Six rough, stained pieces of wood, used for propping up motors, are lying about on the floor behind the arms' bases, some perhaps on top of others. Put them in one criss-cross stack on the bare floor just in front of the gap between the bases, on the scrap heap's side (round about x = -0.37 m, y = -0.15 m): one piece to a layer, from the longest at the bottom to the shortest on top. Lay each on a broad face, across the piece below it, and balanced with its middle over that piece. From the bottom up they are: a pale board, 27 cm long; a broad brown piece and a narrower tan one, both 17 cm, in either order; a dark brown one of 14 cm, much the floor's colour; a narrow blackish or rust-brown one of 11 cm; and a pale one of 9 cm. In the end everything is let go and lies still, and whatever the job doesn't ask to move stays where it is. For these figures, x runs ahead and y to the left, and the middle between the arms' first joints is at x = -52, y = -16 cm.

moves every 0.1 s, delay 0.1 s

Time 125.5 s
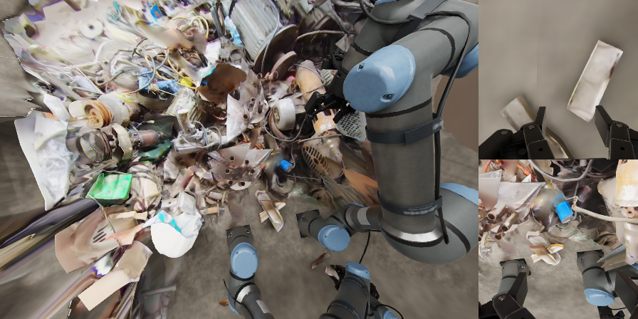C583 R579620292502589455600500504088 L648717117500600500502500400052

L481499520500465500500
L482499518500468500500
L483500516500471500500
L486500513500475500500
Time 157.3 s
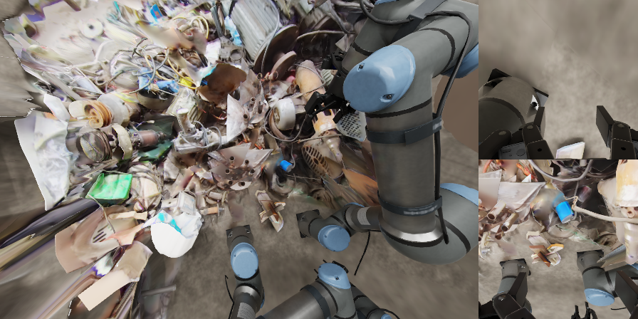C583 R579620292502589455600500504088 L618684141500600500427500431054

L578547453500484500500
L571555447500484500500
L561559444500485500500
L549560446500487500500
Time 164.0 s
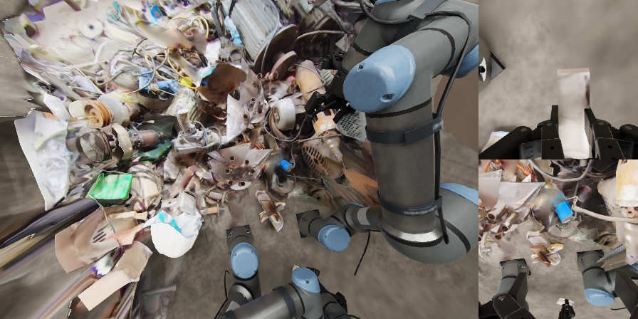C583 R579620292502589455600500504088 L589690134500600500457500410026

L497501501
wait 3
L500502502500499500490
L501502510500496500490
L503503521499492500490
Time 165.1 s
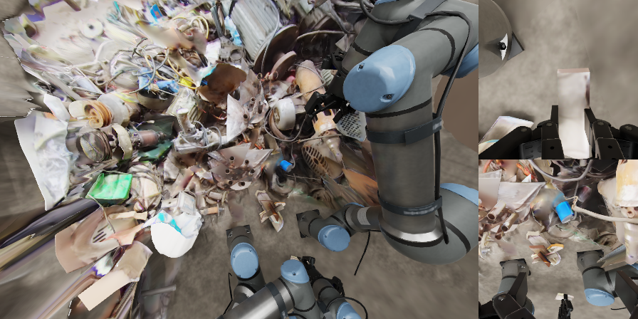C583 R579620292502589455600500504088 L589692149500600499474499403026

L491507559499478499490
L486507561499477499490
L480508560500476499490
L476509558500476499490
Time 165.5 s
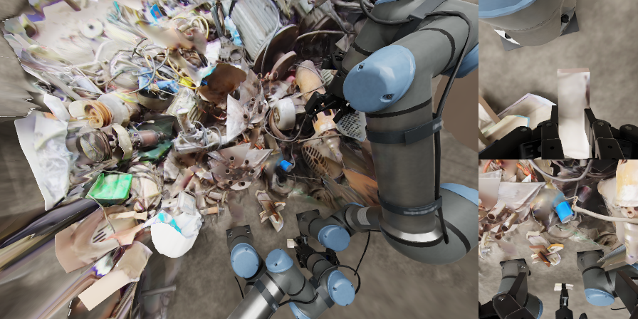C583 R579620292502589455600500504088 L585694171502600499502499400026

L472509553500476499490
L469508549500477499490
L468508543500478499490
L468508536500480499490
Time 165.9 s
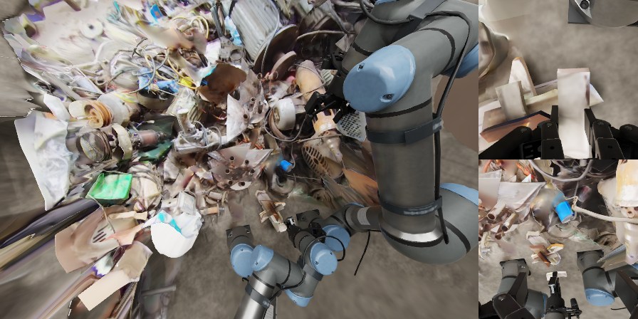C583 R579620292502589455600500504088 L574697190503600500531499405026

L471507529500483499490
L475506522500486499490
L482505516500489499490
L489503509500493500490
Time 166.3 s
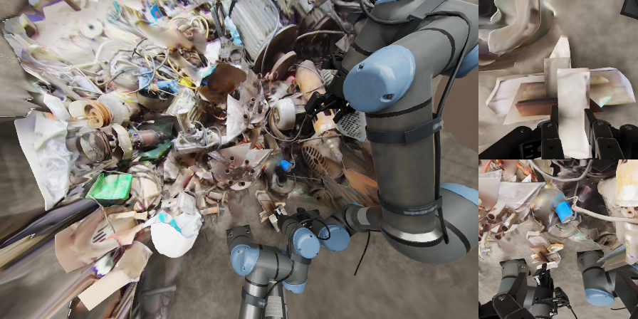C583 R579620292502589455600500504088 L565699199504600501549499413026

L495502504
hold
hold
hold
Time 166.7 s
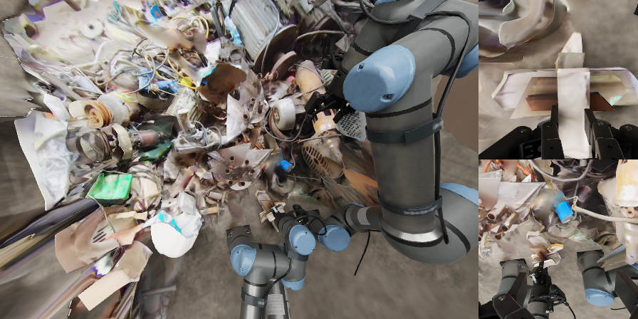C583 R579620292502589455600500504088 L564700200504600501551499414026

hold
L500502499
L500503499
L500503499
L500503500
L500503500
L500503500
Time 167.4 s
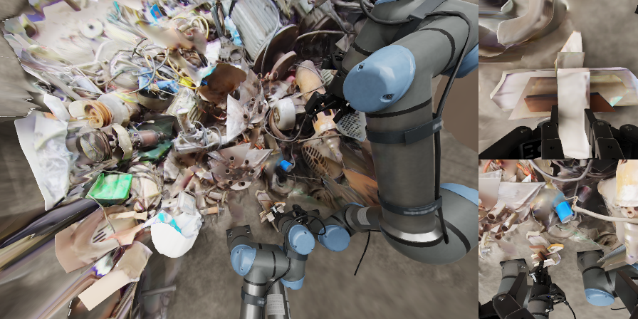C583 R579620292502589455600500504088 L564701199504600501551499414026

L500503500
L500503500
L500503499
L500502499
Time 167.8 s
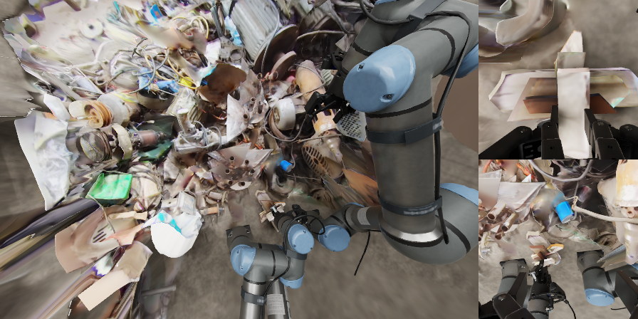C583 R579620292502589455600500504088 L564702199504600501551499414026

L500503499500501500490
L500502500
L500503500
L500502500
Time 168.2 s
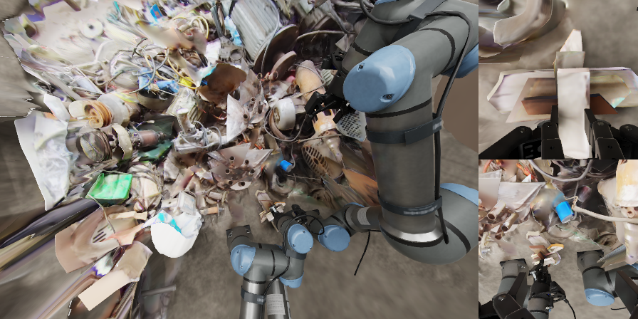C583 R579620292502589455600500504088 L563703199504600501551499414026

L500502500
hold
hold
hold
L500500500500500500540
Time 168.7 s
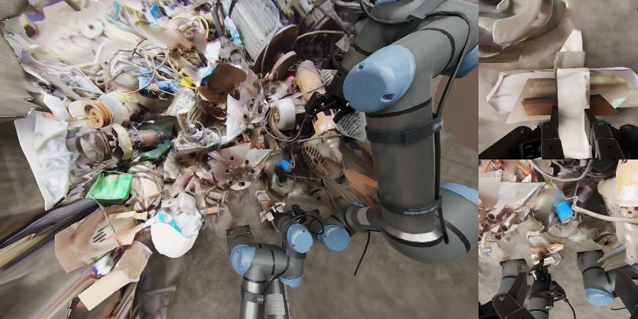C583 R579620292502589455600500504088 L563703199504600501550499414026

L500500500500500500540
L500499500500500500540
L500498500500500500540
L500492500500500500540
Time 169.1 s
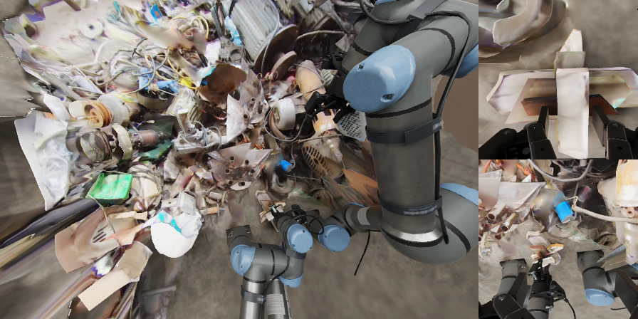C583 R579620292502589455600500504088 L563703199504600501550499414053

L500487501500500500529
L500484501500500500517
L500485500500500500505
L500484500
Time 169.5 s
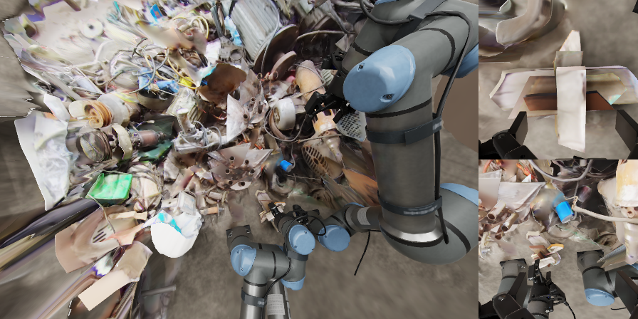C583 R579620292502589455600500504088 L563699199504600500550498414088

L500484501
L500484501
L500484501
L500484500
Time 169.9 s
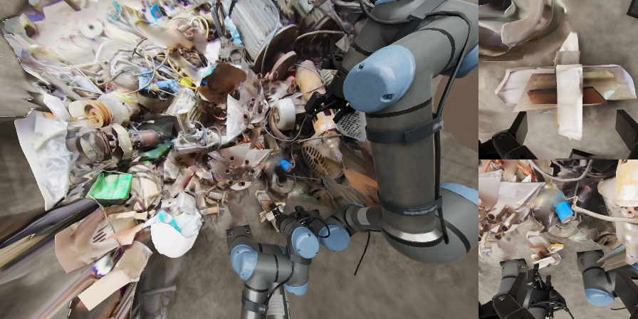C583 R579620292502589455600500504088 L563693199504600500550498414088

L500484500
L500489500
L500494501
hold
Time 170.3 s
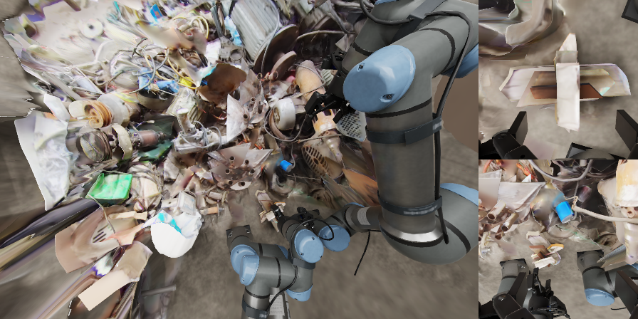C583 R579620292502589455600500504088 L563690199504600500550498414088

hold
hold
hold
hold
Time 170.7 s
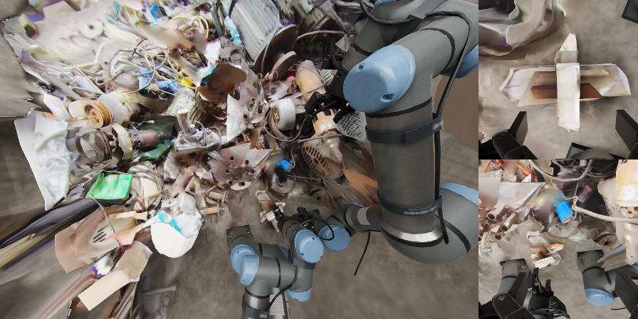C583 R579620292502589455600500504088 L563689199504600500550499414088

hold
hold
hold
hold
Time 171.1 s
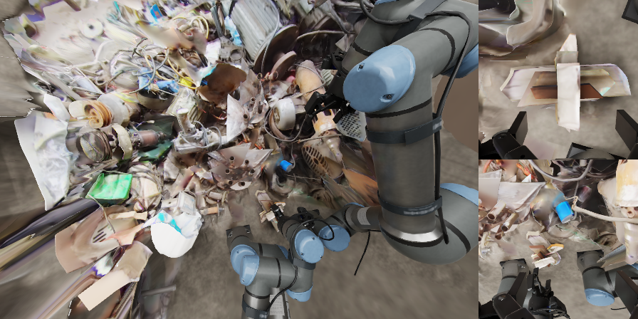C583 R579620292502589455600500504088 L563689199504600500550499414088

hold
hold
hold
hold
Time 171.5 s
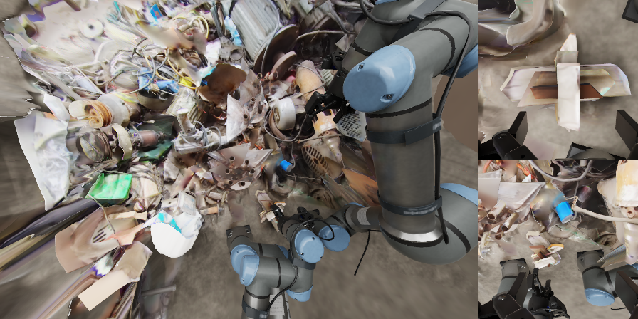C583 R579620292502589455600500504088 L563689199504600501550499414088

done
